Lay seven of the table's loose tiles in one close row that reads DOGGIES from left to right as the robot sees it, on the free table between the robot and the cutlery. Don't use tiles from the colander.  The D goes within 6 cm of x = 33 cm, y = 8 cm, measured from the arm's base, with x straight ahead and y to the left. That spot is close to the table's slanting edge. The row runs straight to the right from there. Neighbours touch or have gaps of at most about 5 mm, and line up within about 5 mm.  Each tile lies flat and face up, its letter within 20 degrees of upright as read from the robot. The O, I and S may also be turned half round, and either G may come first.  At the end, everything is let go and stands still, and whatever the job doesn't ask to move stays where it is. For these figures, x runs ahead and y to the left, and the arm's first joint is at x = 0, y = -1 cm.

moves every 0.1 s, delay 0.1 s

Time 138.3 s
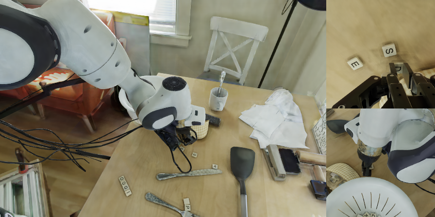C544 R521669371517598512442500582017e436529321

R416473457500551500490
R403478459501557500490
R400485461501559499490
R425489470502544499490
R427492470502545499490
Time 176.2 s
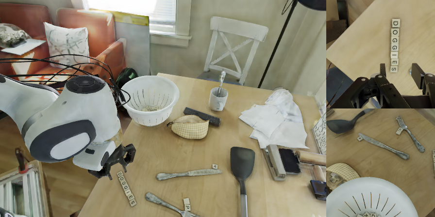C544 R463643323499600500586501551044e393501268

hold
hold
hold
hold
hold
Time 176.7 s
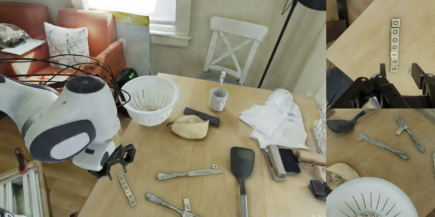C544 R463643323499600500586501551044e393501268

hold
hold
hold
hold
hold
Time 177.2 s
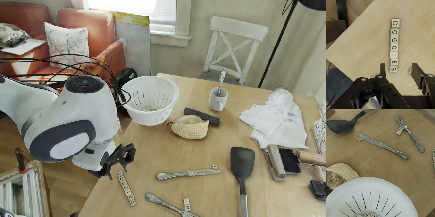C544 R463643323500600500586500551044e393501268

hold
hold
hold
hold
hold
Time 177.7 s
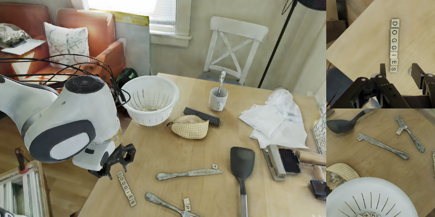C544 R463643323500600500586500551044e393501268

done
